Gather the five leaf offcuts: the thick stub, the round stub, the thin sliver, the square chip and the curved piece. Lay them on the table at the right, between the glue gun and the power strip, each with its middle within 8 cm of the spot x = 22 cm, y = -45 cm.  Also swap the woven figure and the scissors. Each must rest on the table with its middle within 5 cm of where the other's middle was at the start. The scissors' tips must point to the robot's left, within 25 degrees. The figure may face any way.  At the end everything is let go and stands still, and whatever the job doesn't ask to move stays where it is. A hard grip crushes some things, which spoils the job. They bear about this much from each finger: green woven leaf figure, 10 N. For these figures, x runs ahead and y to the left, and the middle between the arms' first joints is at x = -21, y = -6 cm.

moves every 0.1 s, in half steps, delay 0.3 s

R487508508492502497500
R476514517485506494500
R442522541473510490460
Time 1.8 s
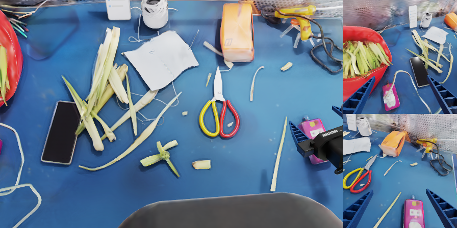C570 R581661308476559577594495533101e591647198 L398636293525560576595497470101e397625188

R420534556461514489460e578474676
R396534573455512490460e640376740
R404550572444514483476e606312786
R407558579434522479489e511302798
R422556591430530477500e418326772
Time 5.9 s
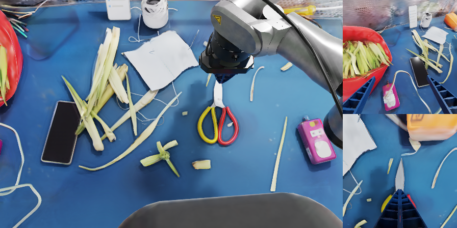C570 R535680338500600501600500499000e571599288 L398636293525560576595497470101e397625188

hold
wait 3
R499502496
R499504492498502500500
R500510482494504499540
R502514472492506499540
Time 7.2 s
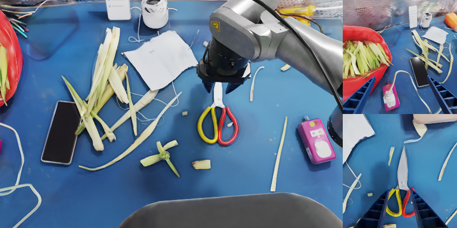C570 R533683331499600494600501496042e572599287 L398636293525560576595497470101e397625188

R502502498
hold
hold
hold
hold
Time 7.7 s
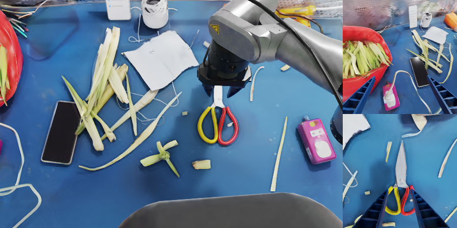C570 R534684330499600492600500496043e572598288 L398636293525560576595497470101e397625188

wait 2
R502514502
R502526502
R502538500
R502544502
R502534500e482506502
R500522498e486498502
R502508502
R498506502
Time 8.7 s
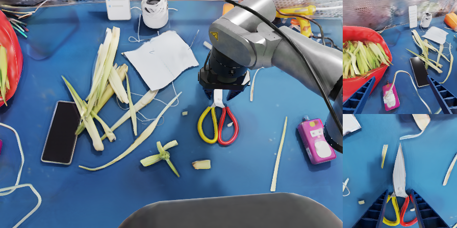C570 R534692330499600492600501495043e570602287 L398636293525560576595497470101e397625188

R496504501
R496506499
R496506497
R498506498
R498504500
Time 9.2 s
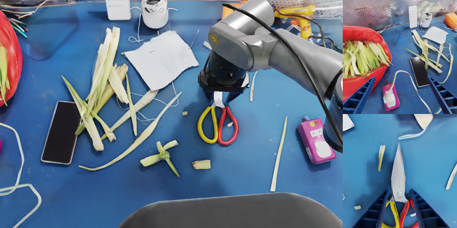C570 R535694331500600492600500495043e569601287 L398636293525560576595497470101e397625188

Re492492503
Re492492503
hold
hold
hold
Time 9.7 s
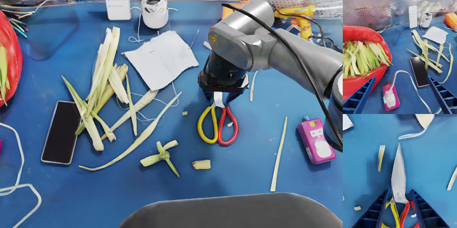C570 R535695331499600492600500494044e568601288 L398636293525560576595497470101e397625188

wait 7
R498502498500498498460
R498502498500498498460
R496502497500498500470
R496502497500498500475
R496502497500498500475
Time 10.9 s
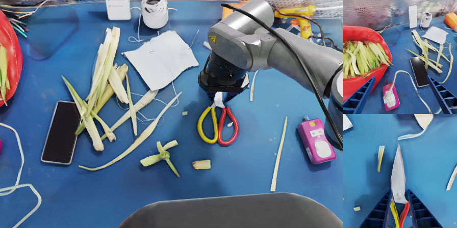C570 R535695331500600492600500495028e568600288 L398636293525560576595497470101e397625188

R496502497500498500475
R496488497
R498476498
R500450502
R499432504
R497440506
R499456504
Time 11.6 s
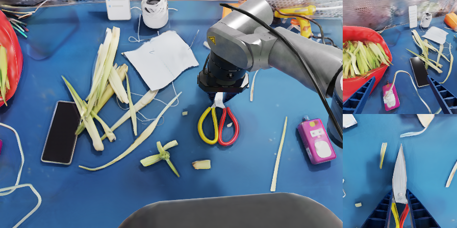C570 R534692330500600492600499496026e569599288 L398636293525560576595497470101e397625188

R498476502
R498488502e496484501
R500496500e496488501
R503496504
R500496502
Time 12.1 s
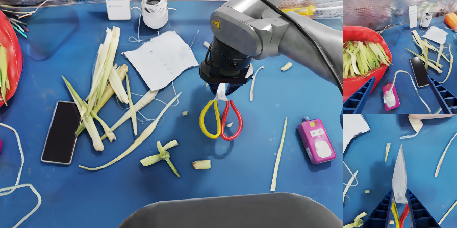C570 R534682330500600492600500496026e572593288 L398636293525560576595497470101e397625188

R500494502
R502496502
hold
hold
hold
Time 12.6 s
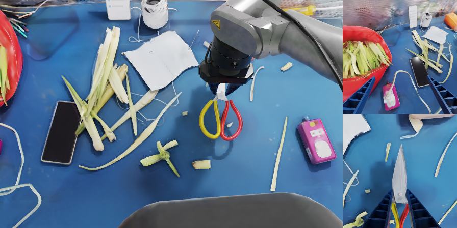C570 R534681330500600492600500496026e571591288 L398636293525560576595497470101e397625188

R499496492498492500490
R498492486500484500490
R498484471500466500490
R499478460500452500490
R497480449500442500490
R497484445500436500490
R495492443500436500490e521468493
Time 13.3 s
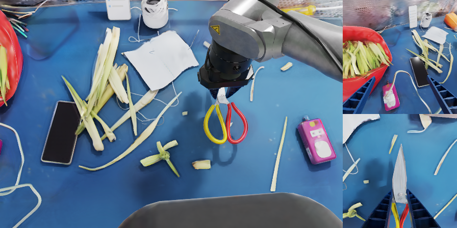C570 R534679326501600492599500515026e574589288 L398636293525560576595497470101e397625188

R495498443502436500490e517470494
R498508441500436500490
R497516443500436500490
R497532447500442500490
R496546451500448500490
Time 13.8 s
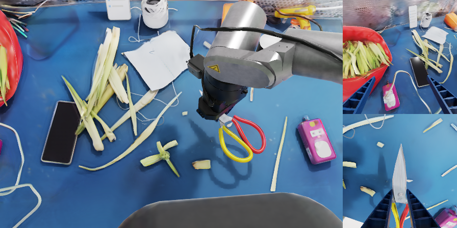C570 R533677311506600494574500567026e579583286 L398636293525560576595497470101e397625188

R499556464498464500490
R498562471498478502490
R500554486498490500490
R499544490
R496528497
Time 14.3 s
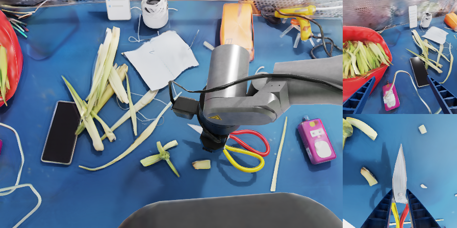C570 R532687301508600498538499593026e580586286 L398636293525560576595497470101e397625188

R499516496e504522499
R498508500500500502515e506518497
R498504498500500502515
R500500500500500500512
hold
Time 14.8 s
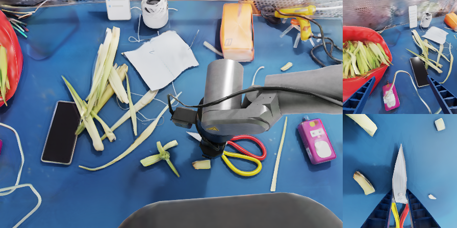C570 R532694299508600497535500594026e579591286 L398636293525560576595497470101e397625188

hold
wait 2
R498504500
R500504500
R500506500
R500508500
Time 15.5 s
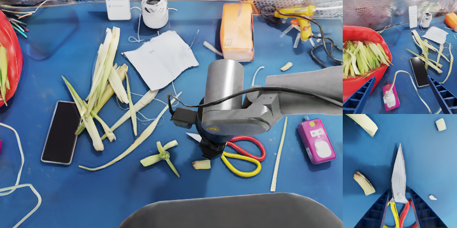C570 R532695299508600497535500594039e580592286 L398636293525560576595497470101e397625188

R500508500
R500506498
R500506498
R500508498
R500508498
R500506498
R500506498
R500508498
R500508498
R500506498
R500506498
R500508498
R500508498
R500498498
R500490498
R505472507500508500500
R512456518502516500500
R521454537504530503500
R530456548502542502500
R538466563504554503480
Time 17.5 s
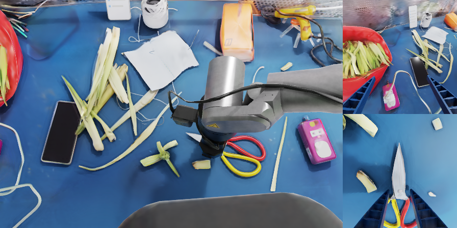C570 R533691300508600496539500592039e581591286 L398636293525560576595497470101e397625188

R541476570506562503480
R545488568504564503489
R546496567504562503500
R546500567504562503500
R544500568504562503500
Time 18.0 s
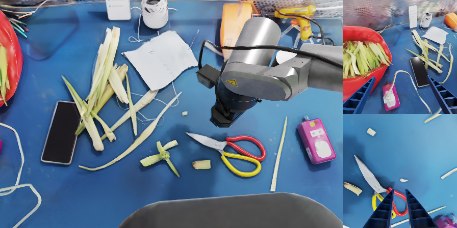C570 R541683313504600496575500566021e586587284 L398636293525560576595497470101e397625188

R544502568504562501500
R542506566504562501500
R539508558504556501500
R536508551502550498500
R521506537502534500500
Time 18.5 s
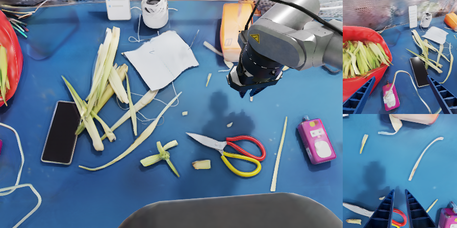C570 R552683331500600499599500513020e586589284 L398636293525560576595497470101e397625188

R513506524502522500500
R507504511500510500500
hold
hold
hold
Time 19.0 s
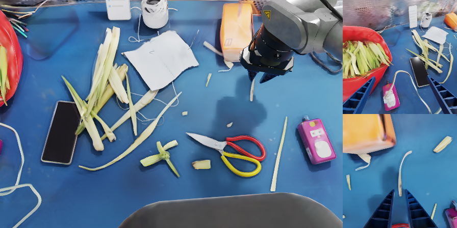C570 R559684341500600501598500480020e582592286 L398636293525560576595497470101e397625188

hold
R500514500
R500526500
R500540500
R504548503
R504538501
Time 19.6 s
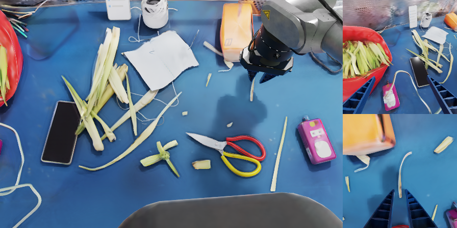C570 R559686341500600500598500480020e581594286 L398636293525560576595497470101e397625188

R504524501
R502512502
R502508502
R502506502
R502504502
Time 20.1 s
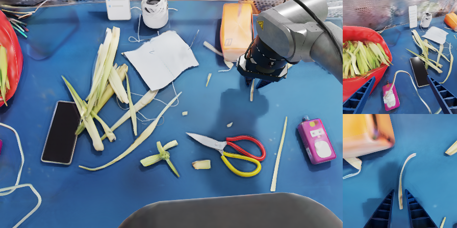C570 R559694341500600500598500480020e578599286 L398636293525560576595497470101e397625188

R502504500500498500480
R502504500500498500480
R500504498500500500493
R500504498
R500504498
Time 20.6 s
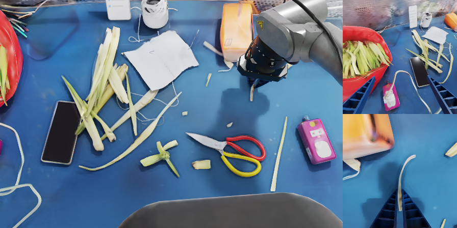C570 R559695342500600500598500480006e578599286 L398636293525560576595497470101e397625188

R500504498
R500486498
R500468498
R501452504
R503450506
R501468504
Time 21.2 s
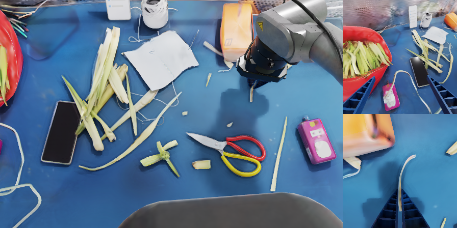C570 R559694341500600500598500480005e578599286 L398636293525560576595497470101e397625188

R501486504
R502496502
R502496502
R502496502
R502496502
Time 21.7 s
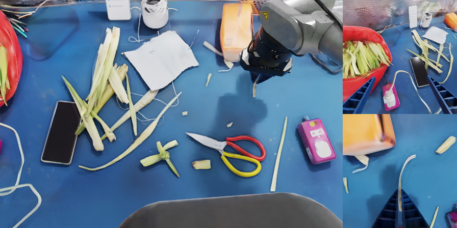C570 R559687341500600500598500480005e581594286 L398636293525560576595497470101e397625188

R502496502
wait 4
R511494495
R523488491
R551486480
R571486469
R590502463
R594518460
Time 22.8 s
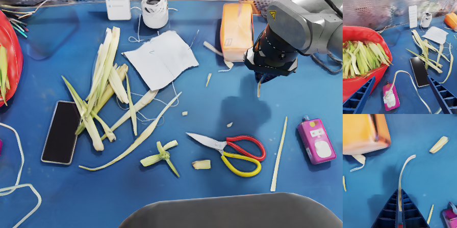C570 R563684340500600500598500480005e585593284 L398636293525560576595497470101e397625188

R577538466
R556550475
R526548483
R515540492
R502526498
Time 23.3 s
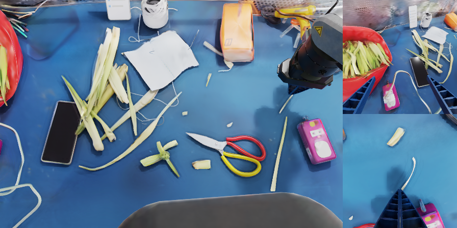C570 R582687332499600501598501480000e599590277 L398636293525560576595497470101e397625188

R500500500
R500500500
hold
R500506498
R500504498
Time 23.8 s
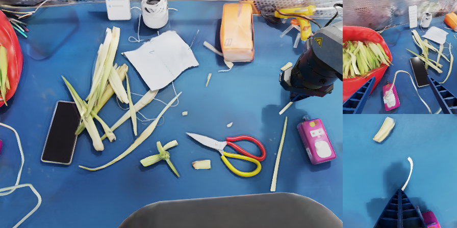C570 R585693331500600500598500480000e600593277 L398636293525560576595497470101e397625188

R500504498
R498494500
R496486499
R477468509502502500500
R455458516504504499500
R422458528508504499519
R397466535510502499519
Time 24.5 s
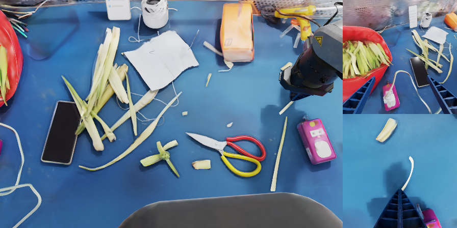C570 R583691331500600500598500479000e599592277 L398636293525560576595497470101e397625188

R382480537510502497513
R380490539510504497500
R378498538510502497500e417522533
R380500541511504495500e405528530
R383506533508504497500
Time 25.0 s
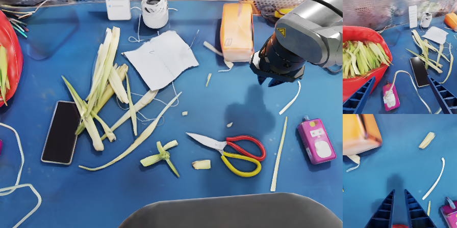C570 R561683339501600508596501473018e589589282 L398636293525560576595497470101e397625188

R395508531508504497500
R428506523506504499500
R452504514
R481502508
R492500501
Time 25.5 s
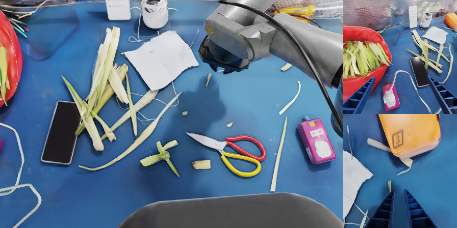C570 R533684348505599516595500469018e567594289 L398636293525560576595497470101e397625188

hold
hold
R500514502
R498528502
R498542498500498498500
R500550498
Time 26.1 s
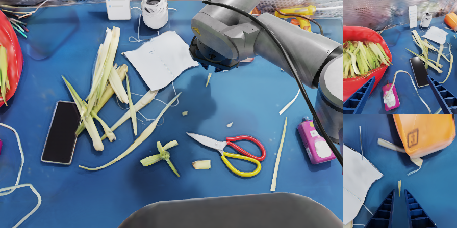C570 R529685350505598517595501469018e561596289 L398636293525560576595497470101e397625188

R500540498
R501526496
R500514500
R500510500
R500508498
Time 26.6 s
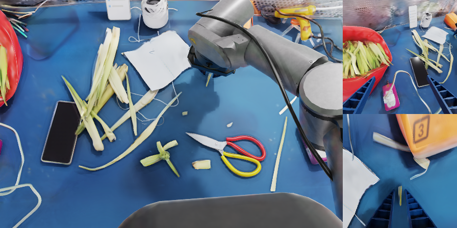C570 R529693350506598517595500469018e558601288 L398636293525560576595497470101e397625188

R498506498
R500506498500500500481
R500506498500500500481
R501506496500500500493
R501506496
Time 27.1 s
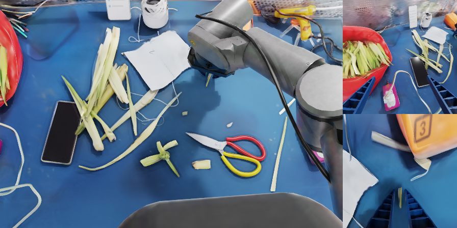C570 R529695350506598517595500469013e557602288 L398636293525560576595497470101e397625188

R501506496
R501506496
R501490496
R501476496
R502466502
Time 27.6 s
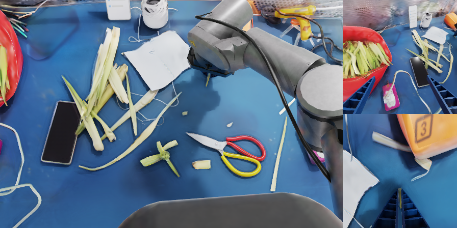C570 R529695350505598518595500469005e558602288 L398636293525560576595497470101e397625188

R499462504
R498476502
R498490502
hold
hold
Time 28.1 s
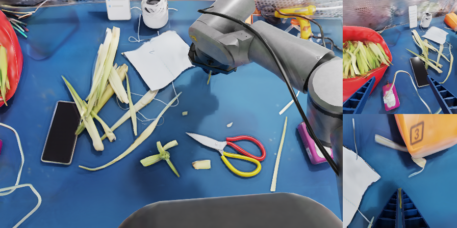C570 R529689349506598517595500470004e560598289 L398636293525560576595497470101e397625188

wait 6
R517498496500498500496
R531498492500496500496
R568500487500492500496
R596504476500490500496
R623504472500488498496
R627504466500486498496
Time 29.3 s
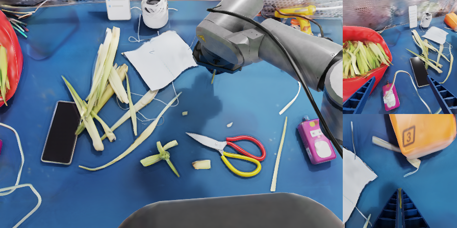C570 R533688348504598517596501472004e567596288 L398636293525560576595497470101e397625188

R632504465500488500496e611500452
R630504465498486500496e602504445
R628508464498488500496
R625508466500490500496
R613516466500490500496
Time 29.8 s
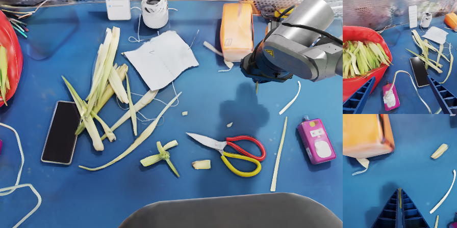C570 R564687341503598518599500484004e594592280 L398636293525560576595497470101e397625188

R601522471500492500496
R565528478498494500496
R542530489
R517524496e505520495
R504516497e503518496
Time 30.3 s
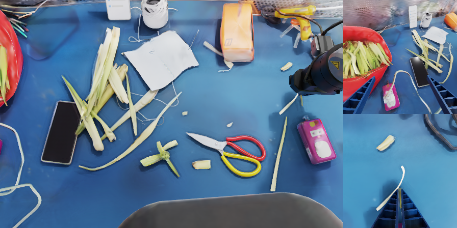C570 R592690334501598518600500495004e610591268 L398636293525560576595497470101e397625188

R498510498500498500514
R500506498500498500512
R500504498500500500508
hold
hold
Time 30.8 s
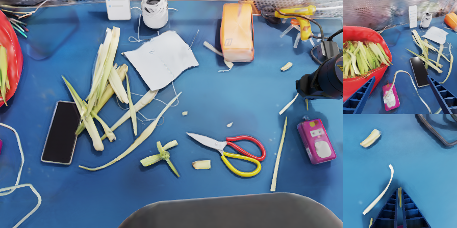C570 R595694333501598518600500495011e612594266 L398636293525560576595497470101e397625188

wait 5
R498492500
R498484500
R487468492500490500500
R474456486498482500500
R447456471496464499500
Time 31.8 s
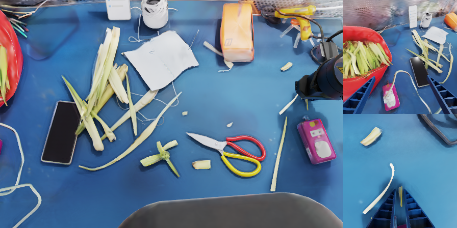C570 R595694332501598518600500495015e612593266 L398636293525560576595497470101e397625188

R427458458496452499500
R412468448496444499519
R408476446496440499519
R405486443494438497510
R403490443495436495500e484518518
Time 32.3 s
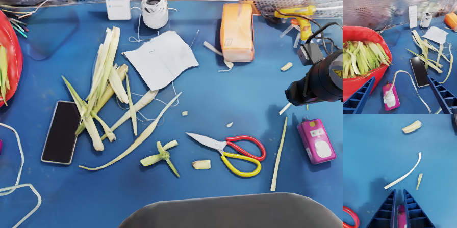C570 R582685324496599514597500525019e613588265 L398636293525560576595497470101e397625188

R399496440495436495500e477526525
R399500438494438497500
R401500439496436497500
R401498441497436496500
R403502439497438494500
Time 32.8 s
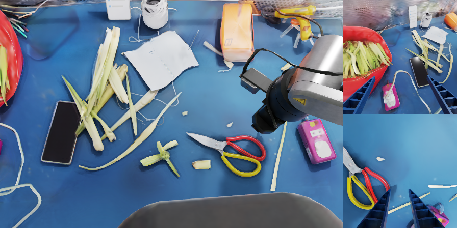C570 R557682309494600506567500574033e609590269 L398636293525560576595497470101e397625188

R401504441499436494500
R410504446499442494500
R420504451501448494500
R446502469501462496500
R465502477500476498500e455478520
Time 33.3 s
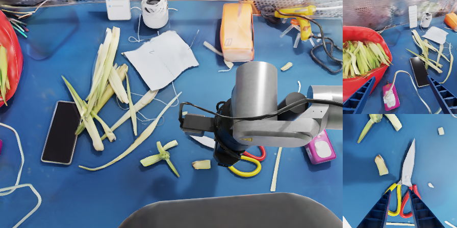C570 R532683293497600500516500599033e595595280 L398636293525560576595497470101e397625188

R485500492500490498500e474474511
hold
hold
hold
hold
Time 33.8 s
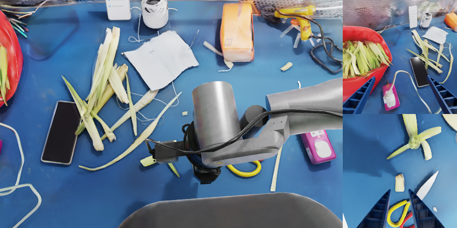C570 R521684286499600500491500600033e582594285 L398636293525560576595497470101e397625188

R502514500
R502528500
R500540498500502500500
R500546498e490514503
R501536496e490506503
R502522500
R499512504
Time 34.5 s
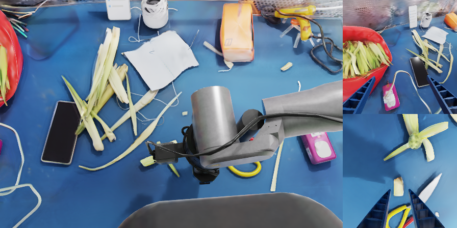C570 R521690287499600501492499600033e581597285 L398636293525560576595497470101e397625188

R500510500
R500506500500502500466
R498504500500502500466
R498502500500502500480
R500502500500500500480
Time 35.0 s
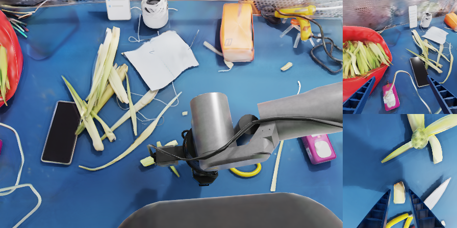C570 R522695286500600500492500600027e580598286 L398636293525560576595497470101e397625188

R500502500500500500480
R500488500
R500474500
R500464502
R499464504
R500478502e502474502
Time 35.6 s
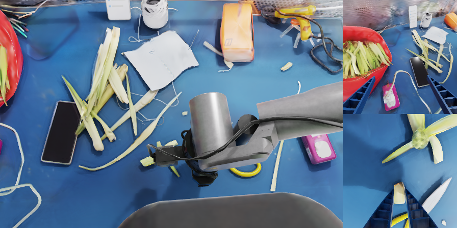C570 R522694286500600500493500600020e580598286 L398636293525560576595497470101e397625188

R502490502e500480502
R504496503
hold
hold
hold
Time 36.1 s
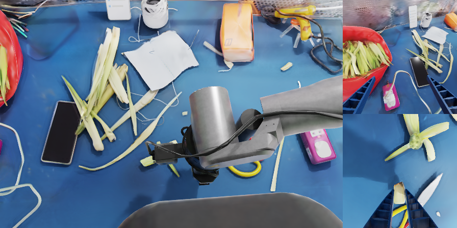C570 R521688286500600500493500600020e580593286 L398636293525560576595497470101e397625188

R515500510
R528500520
R557500540
R581502557
R604502570
R609502573
R613502573
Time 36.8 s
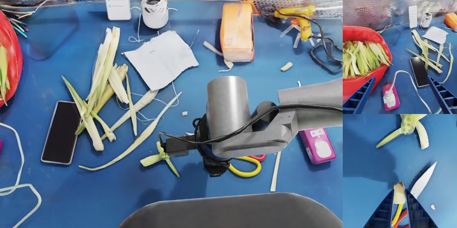C570 R529688292500600500491500600020e587591284 L398636293525560576595497470101e397625188

R614502571e553504463
R616502572e545510466
R616502570
R616502568
R616502566
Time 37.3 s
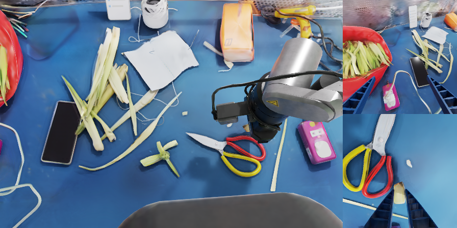C570 R557688311500600501491499600020e602589275 L398636293525560576595497470101e397625188

R620504552
R626506541
R618512526e512528487
R605518514e509534489
R570528501
